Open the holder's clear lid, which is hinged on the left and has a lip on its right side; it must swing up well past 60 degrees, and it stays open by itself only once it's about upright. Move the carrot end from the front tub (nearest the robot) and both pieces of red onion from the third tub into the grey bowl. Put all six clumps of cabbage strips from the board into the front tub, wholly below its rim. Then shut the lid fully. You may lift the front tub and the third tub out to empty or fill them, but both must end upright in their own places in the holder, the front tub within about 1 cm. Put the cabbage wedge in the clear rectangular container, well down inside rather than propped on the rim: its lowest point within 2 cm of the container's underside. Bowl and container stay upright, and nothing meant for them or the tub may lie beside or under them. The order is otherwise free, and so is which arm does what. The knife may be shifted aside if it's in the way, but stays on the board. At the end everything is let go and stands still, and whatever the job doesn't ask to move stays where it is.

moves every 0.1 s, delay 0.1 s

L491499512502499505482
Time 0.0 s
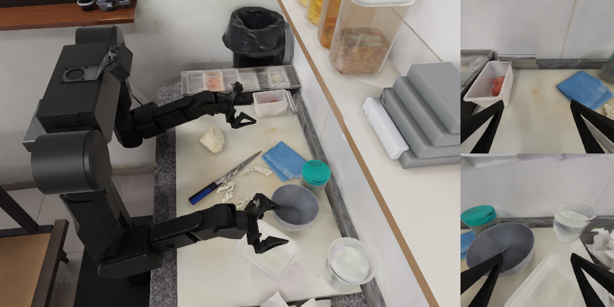C550 R535698354594532510510502401100e420714331 L520702468593536510510499401099e403713469

R501503498 L482496523504499509482
R501503498 L477488533507499509491
R500502499 L484486525506500504500
R500501499 L486486522506500503482
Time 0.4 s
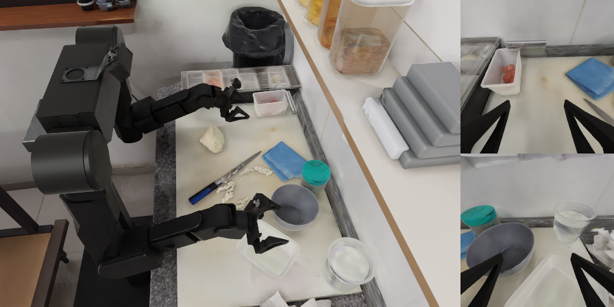C550 R535698354594532510510502401100e420714331 L514703476586549512512504401080e401711474

R501502498 L480492524505500508482
L476489534507499509492
L485487525507499505500
L486487520506500505482
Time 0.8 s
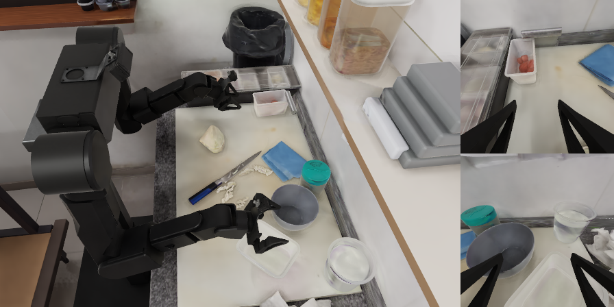C550 R535698354594532510510502401100e420714331 L507702486579559516512510401062e398708483

L481490523505500508482
L479486533508499508491
L485488524507500505500
L489490515505501503483
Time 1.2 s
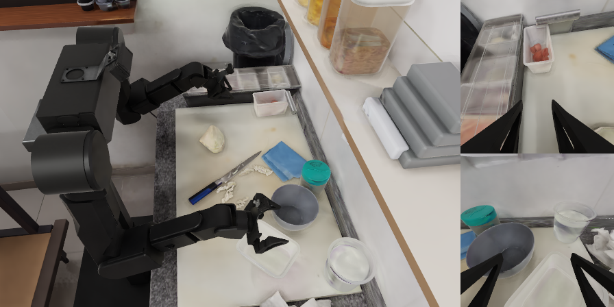C550 R535698354594532510510502401100e420714331 L500701495571568520511516402043e395704491

L488493514504500504483
L489492516505500504491
L491491513504501503500e494483523
L493492510504501502500e494483523
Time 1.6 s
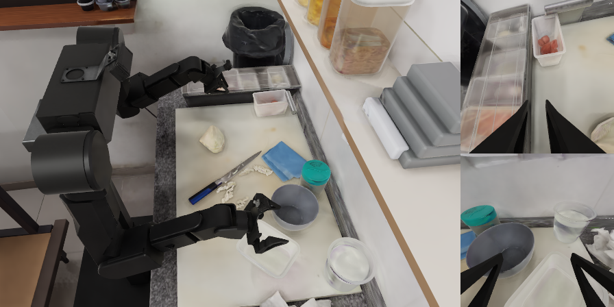C550 R535698354594532510510502401100e420714331 L496701500566572522511519403025e393700496

L493493508505501503500
L495494503503502502500
L496494502502502501500
L495494505503501502500
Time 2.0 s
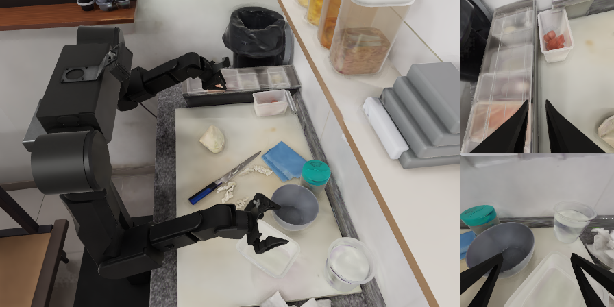C550 R535698354594532510510502401100e420714331 L494700504563574524511522403025e391696502

L495493505503501502500e495483519
L497493504503501500500e495482520
L498494501504503500500
L500496495501503500500
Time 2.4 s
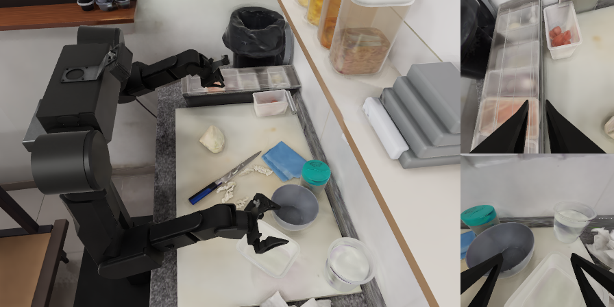C550 R535698354594532510510502401100e420714331 L492699507561575526511524404025e390692506

L500497495
L501496496502502499500
L501496496
L500496498
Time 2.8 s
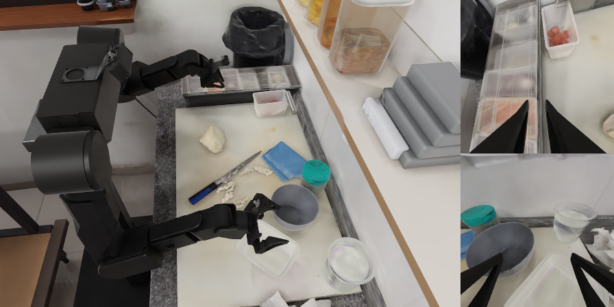C550 R535698354594532510510502401100e420714331 L492699506561575525510524403025e390692507

L500497500
hold
hold
hold
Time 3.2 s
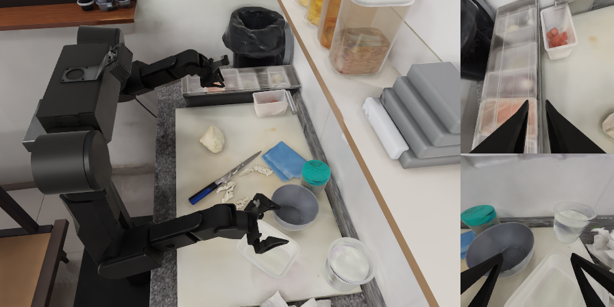C550 R535698354594532510510502401100e420714331 L492698506561575525510525404025e390691507

hold
L501501498508501500500
L502502496515502500500
L502505488515503501500
L502505489516503501500
L503506486515503501500e504504497
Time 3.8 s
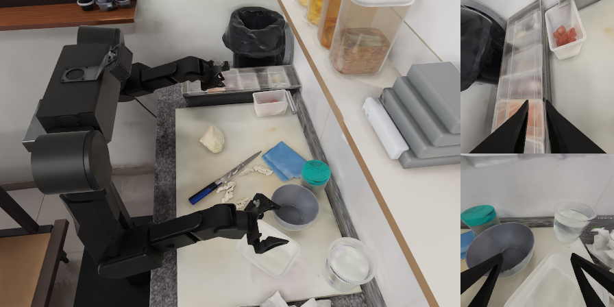C550 R535698354594532510510502401100e420714331 L493698506562566542508548413025e391691507

L502507487515502500500
L503508486514503500500
L502509487514502501500
L502512487514502502500
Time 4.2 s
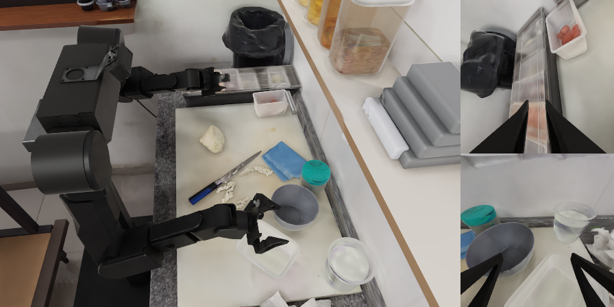C550 R535698354594532510510502401100e420714331 L494697504564551557506570429025e393692507

L502513488513502502500
L502516491514501503500e501513483
L502517491514500503500e500514482
L501519491513500503500
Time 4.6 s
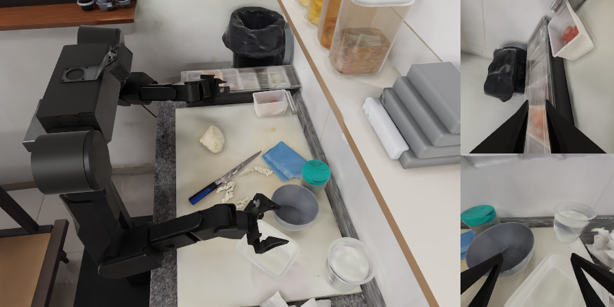C550 R535698354594532510510502401100e420714331 L495696500567534566505587450025e393694505

L502518494515501503500
L501518497515500503500
L501518497515500504500
L501528504515500504500e497505492
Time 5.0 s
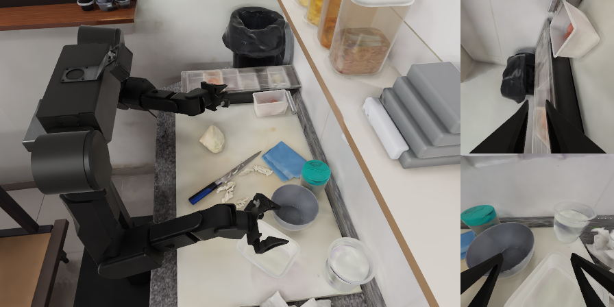C550 R535698354594532510510502401100e420714331 L495698498568516572504596474025e394696503

L500537512516499504500e495505492
L497537512508497506500
L497527514500498505500
L498511518
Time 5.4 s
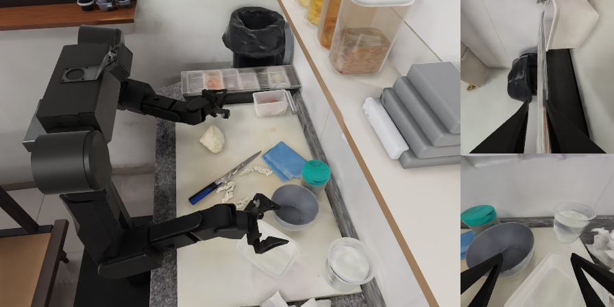C550 R535698354594532510510502401100e420714331 L495705501569505573502600492025e392696502

L497508523500498502500
L497505522501497502500
L498504517501497502500
L499506512
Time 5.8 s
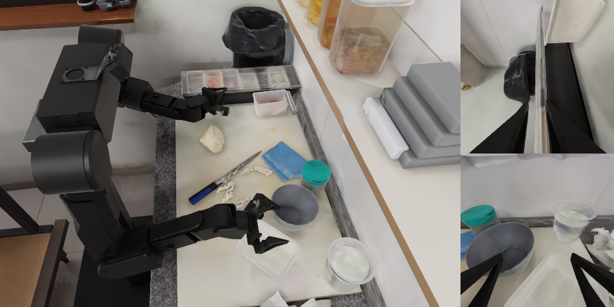C550 R535698354594532510510502401100e420714331 L495706506569506572502600491025e391694504

L499506510500498501495
L498506509500498501495
L498506507500498502490
L498506507500498502490
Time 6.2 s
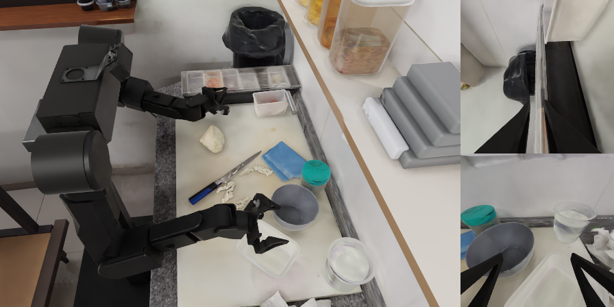C550 R535698354594532510510502401100e420714331 L495707506569506572502600490018e391694504

L499495506494498500492
L499486506489498500494
L500480502494500498495
L501484500499500496495
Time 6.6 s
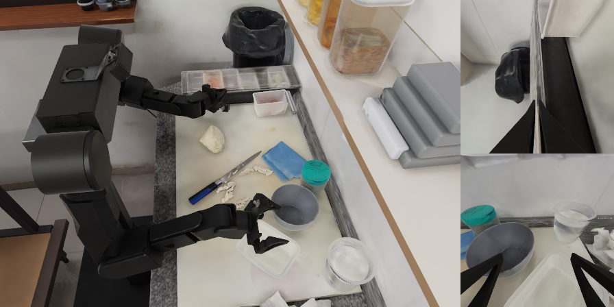C550 R535698354594532510510502401100e420714331 L494706508567515573499598481004e391693505

L501494500
L501497500
L501497500499500499505
L501497500
L501497500
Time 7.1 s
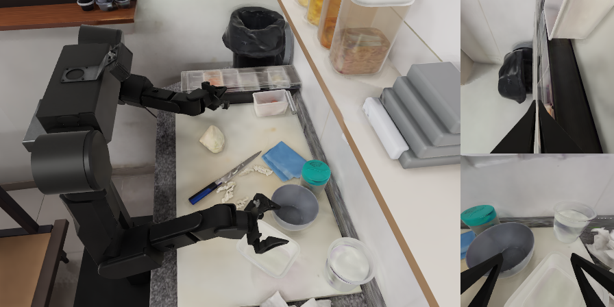C550 R535698354594532510510502401100e420714331 L494705508567514573500598481004e390692506

L501498500
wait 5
R491487499 L499490502494500499500
R482474498 L498479503487500499500
R481473507497494501500 L498470506487500498500
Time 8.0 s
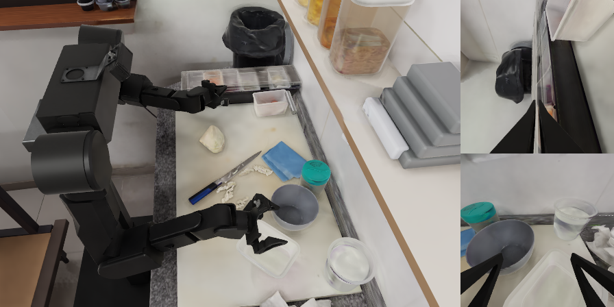C550 R534698354593535510510501401100e420713330 L494703509567520571501596472004e390692507

R484486516493487504500 L498468508487500497500
R487495518491484506500 L498468511487500497500
R489496520491484506500 L498469514488500497500
R490492521491484505500 L498470516487499497500
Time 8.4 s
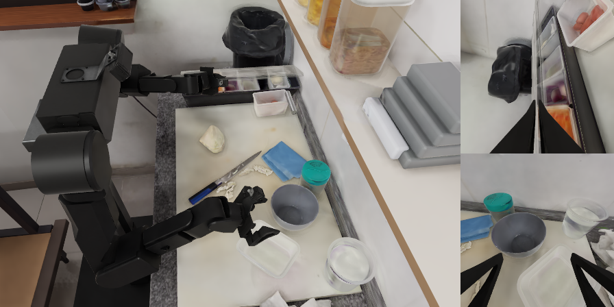C550 R527695360586545522527495404100e422712324 L494693511568536564503586449004e389687511

R491491522492484505500 L498471518486499497500
R490492521492484505500 L498472521485499497500
R490494521492484506500 L498474523485499498500
R490494521491484506500 L498477525486499498500
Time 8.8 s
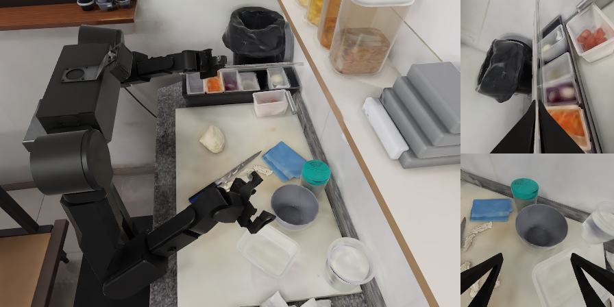C550 R522695369574558535549489414100e429709318 L493684517569550553506569428004e388681517

R491494521491484505500 L498479526486499498500
R491495521492484505500 L498482528486499498500
R491497520492484506500e536482481 L498483530485498498500
R491499519491484507500e540478479 L497486532485498498500
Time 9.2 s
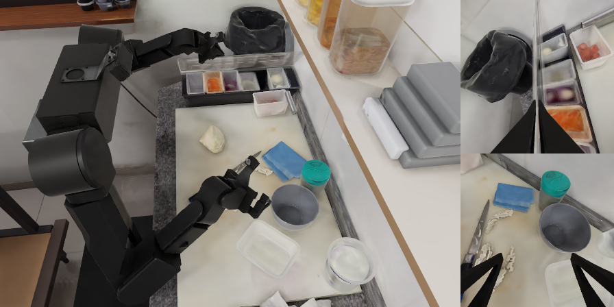C550 R517694378558569544569487429100e440706314 L492677525571560538507547412004e385674521

R492501516489484507500 L497488533485498499500
R492502520491485507500 L497490534484498499500
R492502521491485507500e542473489 L497492535484498499500
R492502522492484508500e551460481 L497495536483497499500
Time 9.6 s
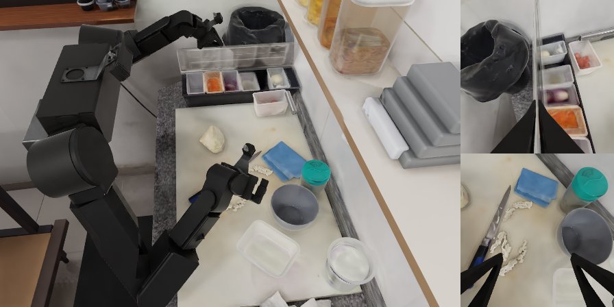C550 R512695386538580545585488449100e455698309 L491672534573565520507522403004e383671523

R494503514488484506500 L497497536483497500500
R494506514489485507500 L497499537483497500500
R491507520490484508500 L497501538482497500500
R492506521492485506500e538467508 L498502529488497500500e501485509
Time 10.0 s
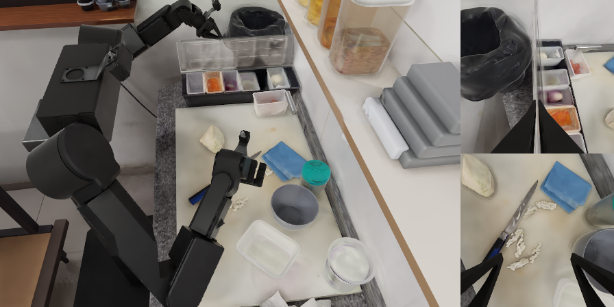C550 R507696395518589542596494472100e474683305 L490671544575567502507496400004e384668524

R492507522494485505500e531474513 L499503520495497501500e499486507
R490510526500485503500 L499502509499499502523
R489510532505486502500 L500500504500500502523
R487508530505489503500e515492515 L500501504500499502514
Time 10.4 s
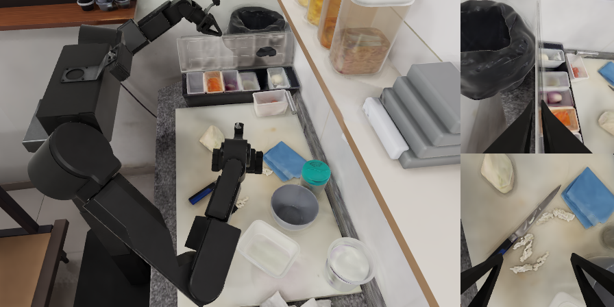C550 R504698404505591541600498493100e485675310 L490671549575566499509488401017e384665526

R487510530505489503500e517487514 L499487506
R491510529505487501500 L499473506
R491510527505490502500 L501465508503500500500e500471513
R488511530505490503500 L502478506503500500500e498476510
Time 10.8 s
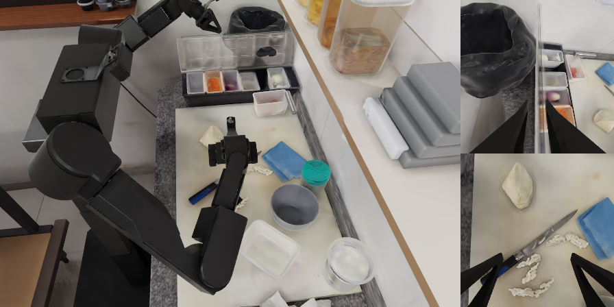C550 R499702416494587549599501510100e490673316 L490664550575566498510486401025e384662528

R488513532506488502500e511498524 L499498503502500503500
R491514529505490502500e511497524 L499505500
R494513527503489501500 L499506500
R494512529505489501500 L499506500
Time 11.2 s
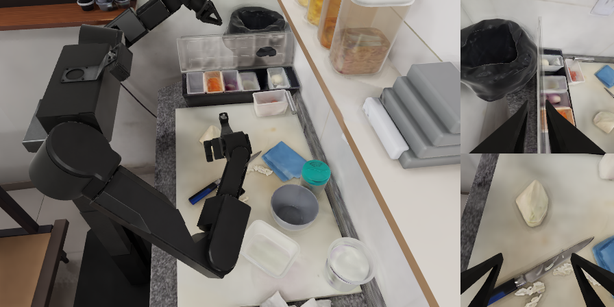C550 R493706428482582555596503527100e493674325 L490659552575566500510489401025e384656530

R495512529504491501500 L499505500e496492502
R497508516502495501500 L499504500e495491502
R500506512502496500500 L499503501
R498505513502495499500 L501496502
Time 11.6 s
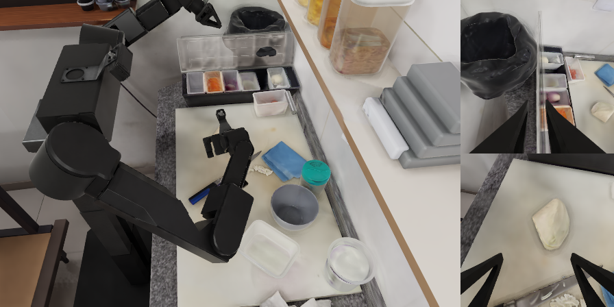C550 R491710437474577558592503538100e494675334 L490662551574567499510488401025e383656530

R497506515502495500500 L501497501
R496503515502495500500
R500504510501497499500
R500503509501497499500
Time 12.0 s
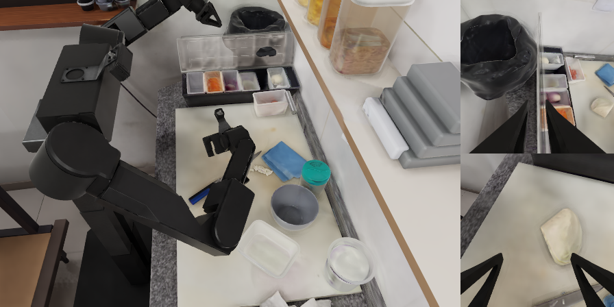C550 R489712442470575559590502544100e495675338 L490661551574567499510489401025e383655530

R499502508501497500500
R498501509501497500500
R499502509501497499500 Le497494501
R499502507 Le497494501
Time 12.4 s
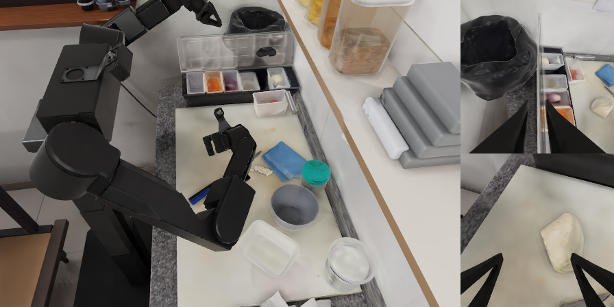C550 R489713444467574559588501547100e495676341 L490661551574567499510488401025e383654530

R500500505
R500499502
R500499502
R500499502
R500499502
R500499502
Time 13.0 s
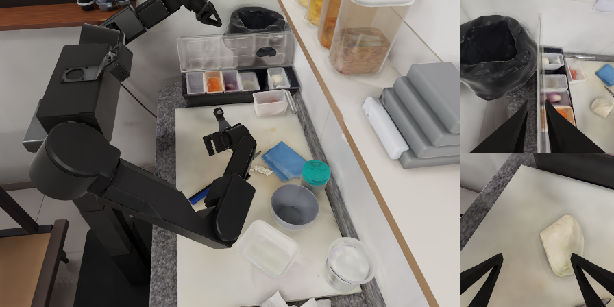C550 R489713445467574559588501548100e495676342 L490661551574567500510489401025e383653531

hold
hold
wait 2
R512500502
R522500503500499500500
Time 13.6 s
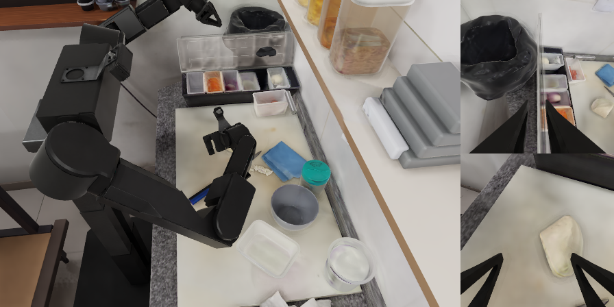C550 R489713446467574559587500549100e496675343 L490661551574567500510489401025e383653531

R528500502
R519501501
R513502500
R511501501501499501500
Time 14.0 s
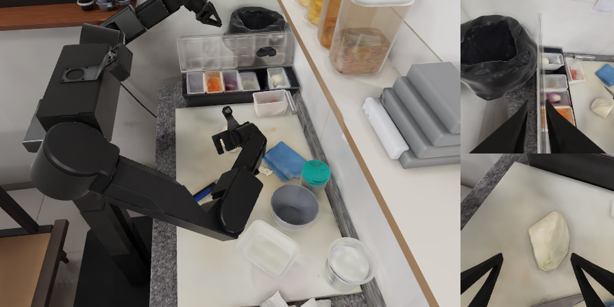C550 R496714446466574558587500550100e498671346 L490661551574567499510488401025e383653531

R513499502
R514499502
R511499501
R510499501
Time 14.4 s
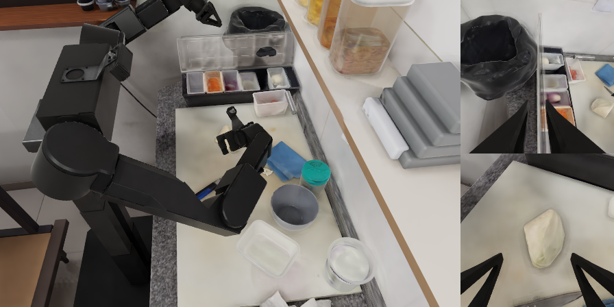C550 R500714447465574558586501551100e500669348 L490661551574567499510488401025e383653531

R510499501
R510498501
R507498501
R505498501
